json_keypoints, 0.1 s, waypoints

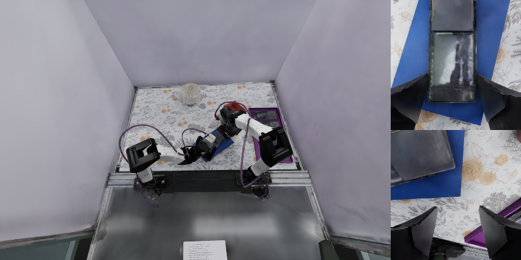R 253 -206 66, 20 2 -98, 58 -81 10, 65. L 195 -53 24, 60 -54 -59, -67 -74 0, 76. Camera -179 -20 952, 49 4 -87, -3 -100 -6
{"right": {"points": [229.4, -208.1, 183.8, 228.6, -171.8, 61.8, 277.5, -240.5, 70.5]}, "left": {"points": [123.2, 11.7, 94.6, 163.1, -89.1, 24.2, 227.5, -17.5, 24.1]}}

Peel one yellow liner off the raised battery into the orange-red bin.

{"right": {"points": [232.7, -180.0, 150.4, 218.1, -140.1, 30.6, 280.3, -196.5, 33.7]}, "left": {"points": [122.2, 13.5, 91.6, 167.3, -78.3, 17.8, 219.3, -20.5, 18.6]}}
